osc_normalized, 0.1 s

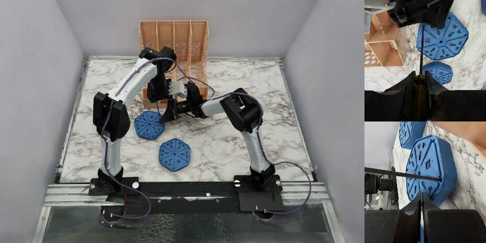R 299 110 44, -6 95 -31, 48 -25 -84, 0. L 334 136 170, 2 -8 -100, -100 6 -2, 17. Camera -217 57 967, 48 -4 -88, -3 -100 3

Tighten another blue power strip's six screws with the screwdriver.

[0.001, -0.002, 0.000, 0.000, 0.000, 0.000, 1.00, -0.012, 0.007, 0.015, 0.015, -0.003, -0.240, 0.99]
